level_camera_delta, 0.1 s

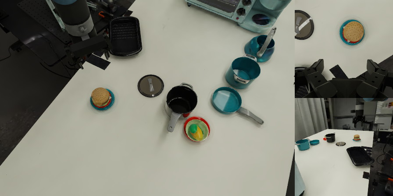R -191 551 424, 0 100 0, -90 0 -44, 85. Camera 730, -1 89 45, 100 1 0

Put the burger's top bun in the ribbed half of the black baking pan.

R497535449500493500500
